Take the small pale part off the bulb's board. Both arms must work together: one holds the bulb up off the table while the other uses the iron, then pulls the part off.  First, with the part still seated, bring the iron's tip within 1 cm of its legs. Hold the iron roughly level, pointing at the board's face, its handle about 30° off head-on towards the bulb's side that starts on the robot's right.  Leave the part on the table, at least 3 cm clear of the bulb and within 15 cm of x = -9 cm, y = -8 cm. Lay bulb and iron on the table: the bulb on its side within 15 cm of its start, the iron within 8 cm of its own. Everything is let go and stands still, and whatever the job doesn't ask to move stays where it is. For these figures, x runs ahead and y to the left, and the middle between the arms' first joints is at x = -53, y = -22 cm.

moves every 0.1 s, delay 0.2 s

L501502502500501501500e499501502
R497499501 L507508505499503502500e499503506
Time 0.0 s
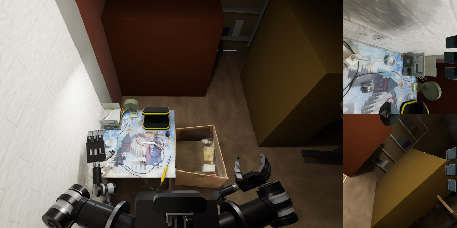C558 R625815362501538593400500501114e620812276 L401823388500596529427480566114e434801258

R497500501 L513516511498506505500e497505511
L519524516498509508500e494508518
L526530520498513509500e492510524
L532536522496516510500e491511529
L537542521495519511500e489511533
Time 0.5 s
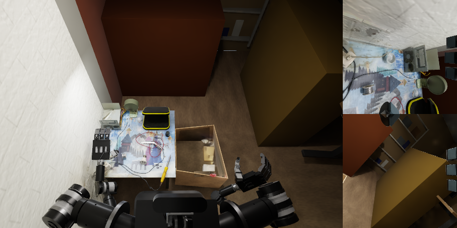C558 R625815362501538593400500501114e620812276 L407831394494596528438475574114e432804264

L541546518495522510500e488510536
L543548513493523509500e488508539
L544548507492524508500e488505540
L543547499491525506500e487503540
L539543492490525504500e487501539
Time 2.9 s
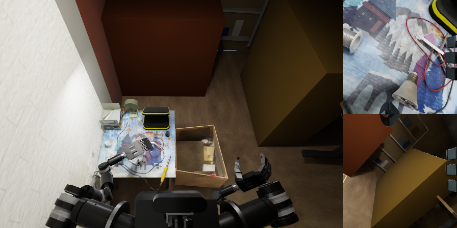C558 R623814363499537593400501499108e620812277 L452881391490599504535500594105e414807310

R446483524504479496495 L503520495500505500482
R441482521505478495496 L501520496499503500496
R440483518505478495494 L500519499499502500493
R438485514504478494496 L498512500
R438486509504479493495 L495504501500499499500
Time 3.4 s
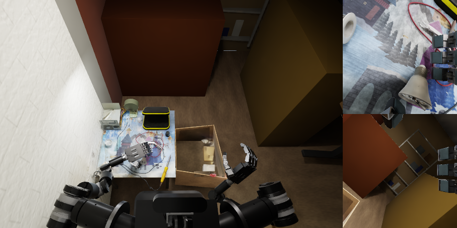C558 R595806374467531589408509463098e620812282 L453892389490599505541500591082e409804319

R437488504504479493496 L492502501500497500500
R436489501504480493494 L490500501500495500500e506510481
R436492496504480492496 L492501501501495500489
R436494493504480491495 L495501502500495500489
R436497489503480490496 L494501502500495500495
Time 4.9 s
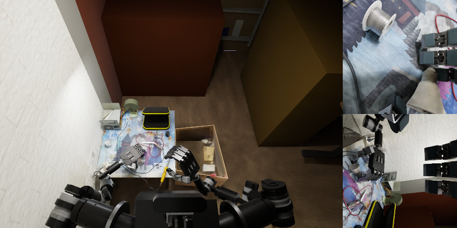C558 R498812350427563526513550414053e616811303 L444894388489599502518500598049e413808308

R499555468509484474494
R501559477510487473500
R501562482510488473500
R501563492512490473500e501495516
R501561501514492473500e493495515
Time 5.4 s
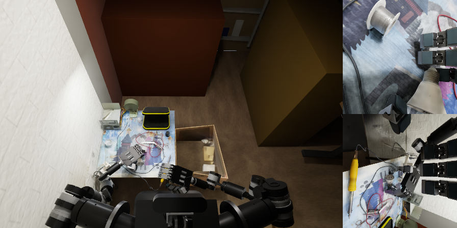C558 R496843334458589520559543432048e624808311 L443894387489599502517500598049e414808306

R501558512516493473500
R500553521517494474500
R499546533519497475500
R499539542521497476500
R499527551522498477500
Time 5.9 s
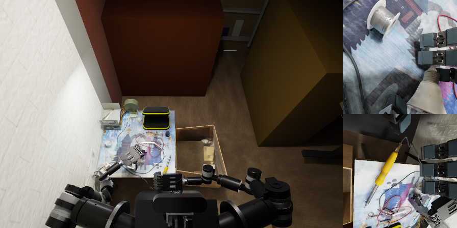C558 R497874341501590544584523451048e617805319 L443894387489599502517500598049e414808306

R498518557524498478500
R498508549521498483500
R498500537515499488500
R498498519508499495500
R498499504
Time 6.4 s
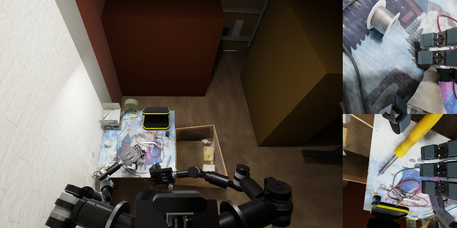C558 R497884366528564572590507458048e603803323 L443894387489599502517500598049e414808306

hold
hold
hold
hold
L500499500500499500511
L500498500500499500511
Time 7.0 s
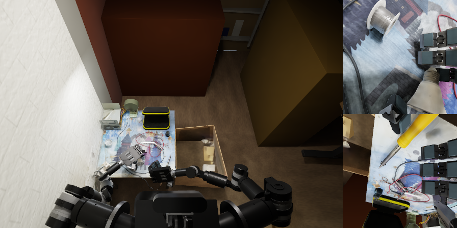C558 R496883368528562574591508459048e600802323 L443894387489599502517500598049e414808306

L500498499500500500523
L499498499500500500522
L497498496500502500519
L495499492500504501512
L494499493500503501500
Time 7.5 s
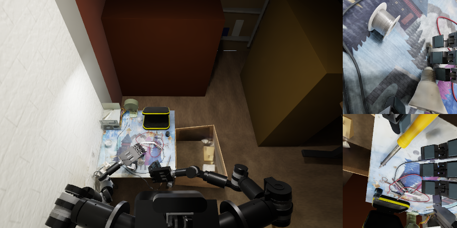C558 R496883368528562574591508459048e600802323 L443893386490599502517500599090e414809305

L493499495
L494500498500500500492
L495499501500499500492
L496499502500498500493
L497500502500498500492
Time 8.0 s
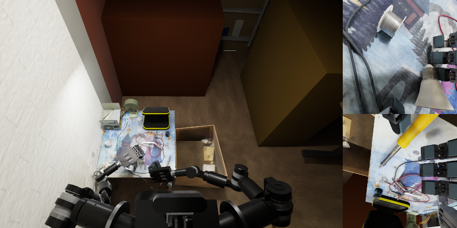C558 R496883368528562574591508459048e600802323 L440893384489599502520500598085e412809303

L497500501500498500494
L497500501501498500492
L498501501501498500493
L499501502500498500491
L500501501500498500493
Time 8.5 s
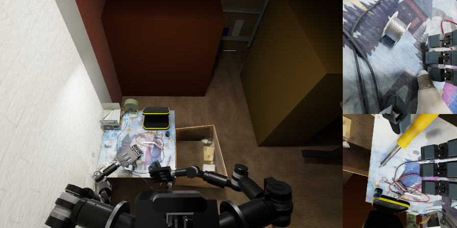C558 R496883368528562574591508459048e600802323 L438893385488599503517499599058e413810303

L500501501500498500491
L500501501
L500501500500498500500
hold
hold
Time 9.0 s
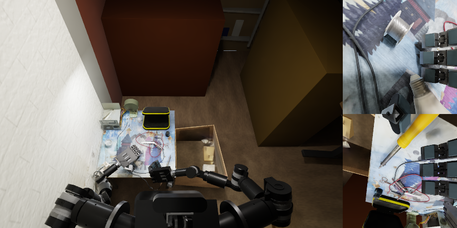C558 R496883368528562574591508459048e600802323 L438894385489599502514499599050e413810303

hold
hold
L501499500
L501499501
L502499500
L503499499
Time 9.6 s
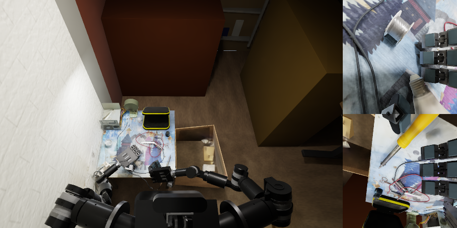C558 R496883368528562574591508459048e600802323 L438893385488599502513499599050e414810302

L503499498
L501500496
L499501495
L497501495
L498501496500500499493
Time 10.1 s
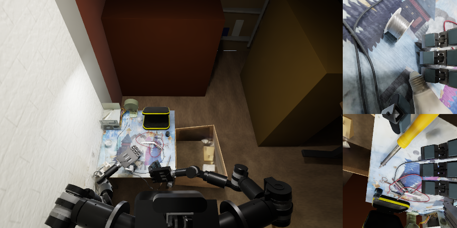C558 R496883368528562574591508459048e600802323 L439894384488599502513499599050e415810301

L499502496500500499493
L500502497500500500492
L501502498500500500491
L501501499500499500492
L500500500500499500491
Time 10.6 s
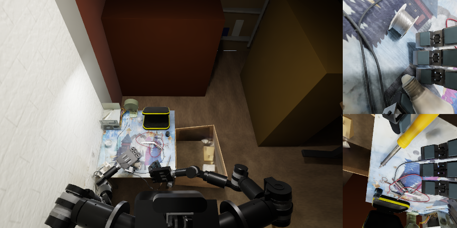C558 R496883368528562574591508459048e600802323 L439895382489599502513499599033e415810300

hold
hold
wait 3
L501498500500500500494
L501497500500500500494
L503489499
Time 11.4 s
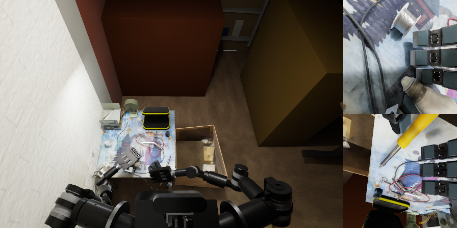C558 R496883368528562574591508459048e600802323 L439894382489599502512499599017e416810298

L505480498
L508471497500501500494
L509465497500501501494
L507473498
L505483498
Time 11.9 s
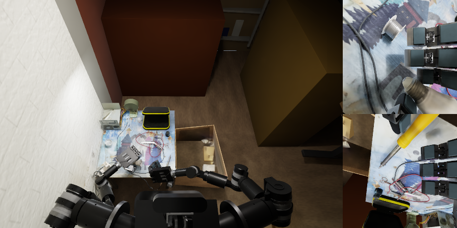C558 R496883368528562574591508459048e600802323 L442881382489599502513500599010e421810292

L503492498
hold
hold
hold
hold
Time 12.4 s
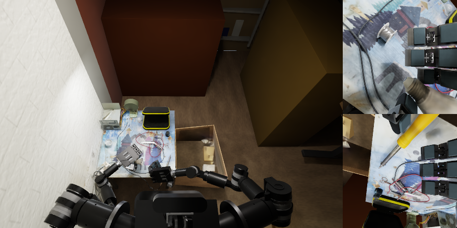C558 R496883368528562574591508459048e598802322 L443877381489599502513499599010e425809288

R498510501
R496521501
R495523498498500500492
R495522496498500500492e467497484
R497515497498501500495e474498485
R498508495498501500494
R499505498
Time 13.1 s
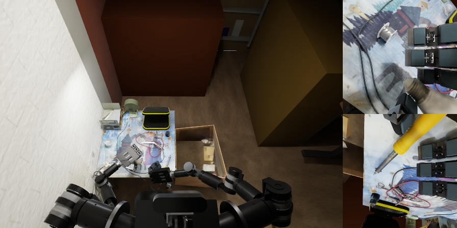C558 R494893369529562573591508458033e588801318 L443877381489599502513499599010e425809288

R500504500
R500504500
R500500500500500500500
R500500500500500500500
hold
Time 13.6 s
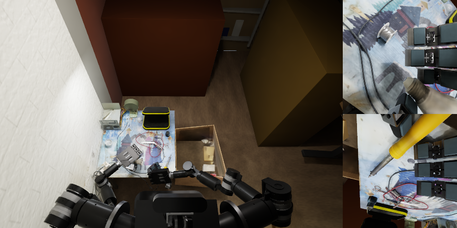C558 R492893368527563573591509459033e585801317 L443877381489599502513499599010e425809288

hold
hold
hold
R501501500
R502502501
R502501501
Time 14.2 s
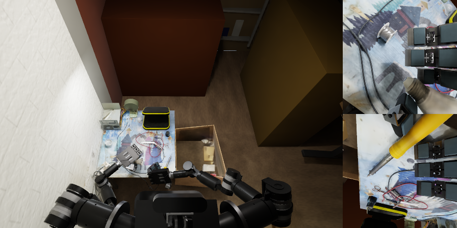C558 R493894367527563573591509459033e585801317 L443877381489599502513499599010e425809288

R502501501
R503502501e495500495
R502501500e494500494
R502501500
hold
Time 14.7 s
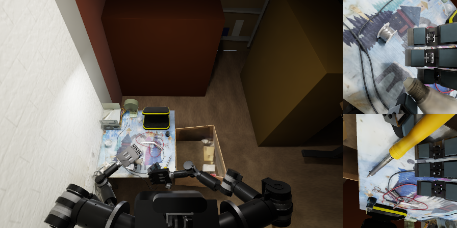C558 R493894368527564572590509458033e584800316 L443877381489599502513499599010e425809288

R501501501500500500479
R501501501500500500479
R500500500500500500500
R500500500500500500500
R497498498
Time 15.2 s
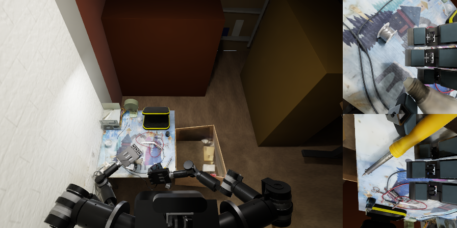C558 R492893367526565572591510459013e583801315 L443877381489599502513499599010e425809288

hold
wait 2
R500496500501500499500
R500492501
R500481502503499498500
R501472501503500497500
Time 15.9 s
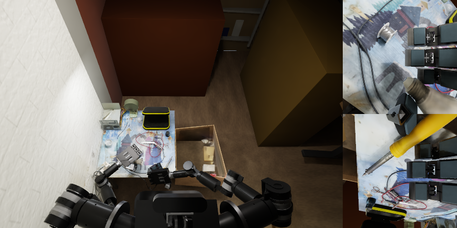C558 R492891366526565571590509458012e586802315 L443877381489599502513499599010e425809288

R502475502503499498500
R502482503503499499500
R501491502e501503493
R500498501e497502493
hold
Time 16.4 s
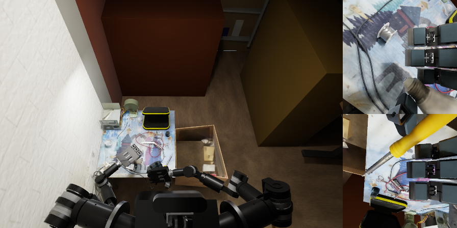C558 R492881367528562574591508459012e594805314 L443877381489599502513499599010e425809288

hold
hold
hold
R504497496500496499500
R508493493500492499500
R516486489500484497500
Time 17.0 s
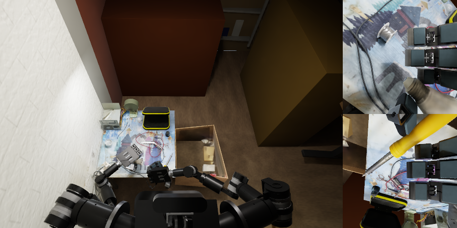C558 R492880366526562574592507461012e595805314 L443877381489599502513499599010e425809288

R522481484500477496500
R526478481501473496500
R528477479500472495500
R527477480500472495500e511491519 L503498501500503500500
R525476480501472495500e505491517 L507496501501506501500
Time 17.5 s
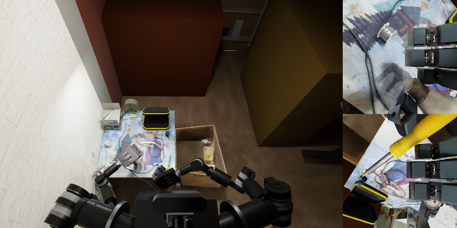C558 R504870356497561579600501503012e605803323 L443877381489599502513499599010e424809289

R522479479500473495500 L514491501502513502500
R520482482500473496500 L521488500502519503500
R518484482500472495500 L523486501503521504500
R516485481501471495500 L524485502504523504500
R513485482501472496500e475489508 L524485502504523504500
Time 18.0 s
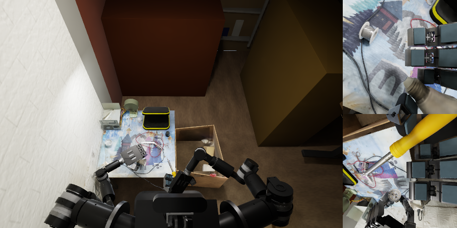C558 R516859345462562569584492554012e605796333 L452872381486599508539498592010e420809295

R513487484500475496500e472492502 L524485502503522504500
R509491488500482497500 L524485502503522504500
R505494493500489498500 L524485502503522504500
R502497497500495499500 L524484502504522504500
Re493504492 L525484502504523504500
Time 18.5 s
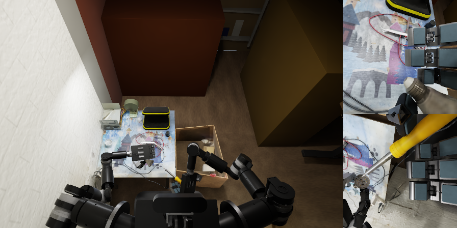C558 R522854338441564550556488582012e596792337 L466864381485597520574497567010e415805312

Re493505490 L524485502503522504500
L522485503503521504500
L515489502502515502500
L509492502501508501500
L504497501501503501500
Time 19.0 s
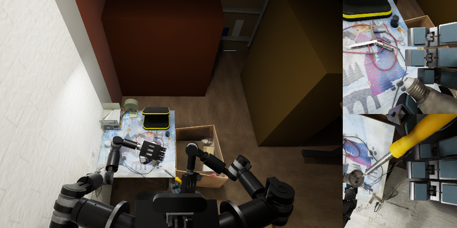C558 R522853338441564549555487583012e593792335 L477858381489595530593499537010e417796329

L501499501
hold
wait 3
R499500502501500498500
R497500504503500496500
R494500508505500493500
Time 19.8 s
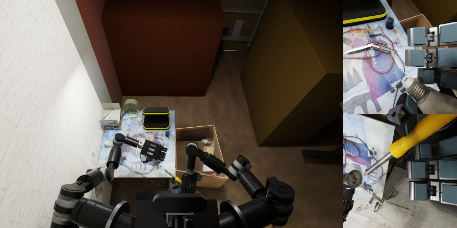C558 R522854338442565549555486583012e591791335 L478857382489594532595500532010e417793333

R493500510507499490500
R491499512508499489500e465486496
R490499513507499489500e460484492
R490499510505499492500
R490499508503500496500
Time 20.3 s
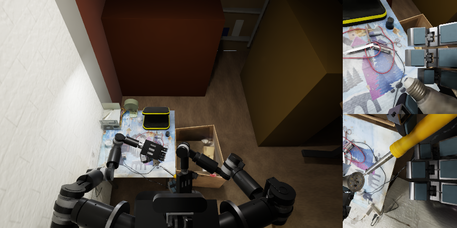C558 R518854344454568557550467580012e580786335 L478857382489594532595500532010e417793333

R492499506
R493499505
R495500503e486495493
R497500502e488497492
hold
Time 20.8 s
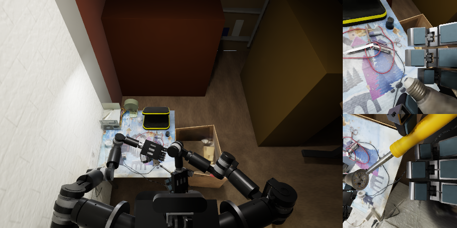C558 R514854347456568559549463579012e570780334 L478857382489594532595500532010e417793333

hold
hold
hold
R505500496
R510500493
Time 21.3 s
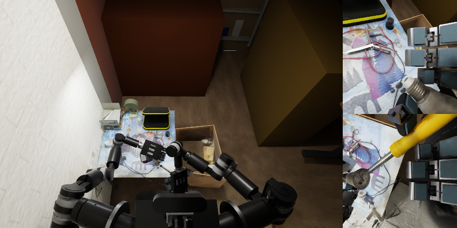C558 R514854347456568559549463579012e570781332 L478857382489594532595500532010e417793333

R515503491500503501500
R518505490500508502500
R508511500500516505500 L502494499497499498500
R496517510500523509500 L504489498494497497500
R491519516500527510500 L508480496489494494500
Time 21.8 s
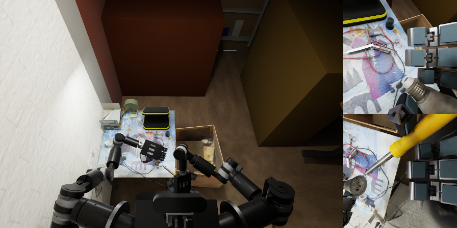C558 R520856343462566564560465572012e580791328 L478856381489595530595500533010e418793333

R489520518499529510500 L510472494484493490500
R486520518499529510500 L510468492482493489500
R485520518500528510500 L510467490480493489500
R482519519500528510500 L510468489480494488500
R480519520500528509500 L509470488480495487500
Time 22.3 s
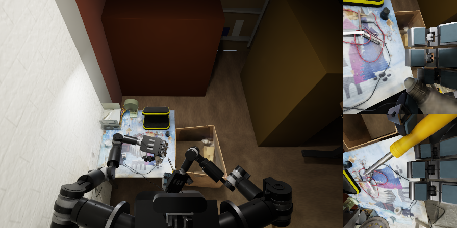C558 R512866353488562578593481530012e590800320 L483841378504600499589497545010e420792334

R478520520500528510500 L507470488479496487500
R476520520499529510500e498507481 L506470487479497487500
R477520519499528510500e493504483 L504470488480498486500
R478519520500527510500 L503471488480499486500
R484526513499520507500 L502471489480500486500
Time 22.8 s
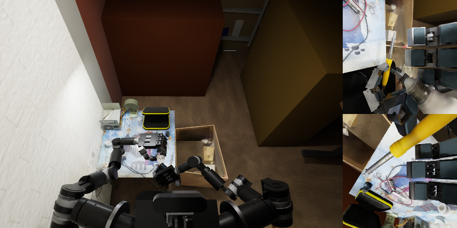C558 R500877365519563576597499476012e590804311 L487825370529588461585495552010e422792333

R488530509500513504500 L501471489481501486500
R494527504499507502500 L499471490481502485500
R497522500 L498472491481502484500
R499515500 L496473493482502485500
R499507500 L496475495484503486500
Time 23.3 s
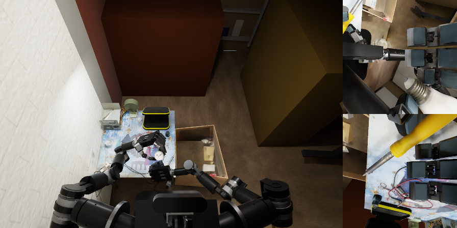C558 R495891369530565570590506456012e582801309 L487809364548556432585491552010e425792332

R499503500500500500513 L497483496489502490500
R500502500500500500513 L498489497493501493500
R500501500500500500509 L499495499497500496500
R500500500500500500506
hold
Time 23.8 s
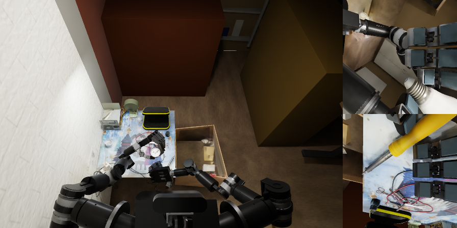C558 R495893369530565570590506456030e579799312 L486801362553533422585487552010e426792332

hold
hold
hold
hold
hold
